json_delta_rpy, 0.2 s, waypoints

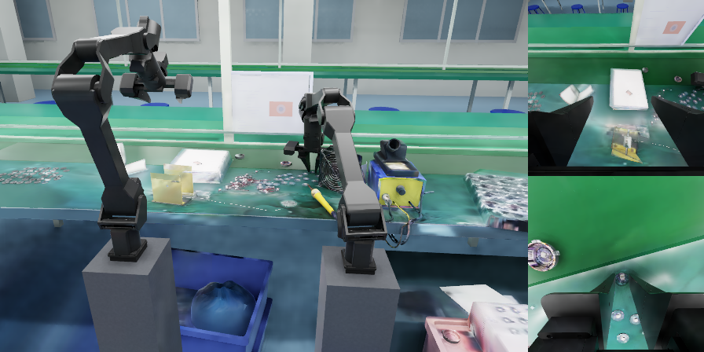R 522 -174 12, 16 -5 -99, -27 -96 0, 17. L 352 261 273, 74 3 -67, 3 -100 -1, 86. Camera -655 -105 462, 92 8 -38, 8 -100 0

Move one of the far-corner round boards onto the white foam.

{"right": {"position": {"x": -0.3, "y": 0.1, "z": 4.3}, "grip": 0.14}, "left": {"position": {"x": 0.1, "y": 0.0, "z": 0.1}, "rotation": {"roll": 0.0, "pitch": -0.1, "yaw": 0.1}}}
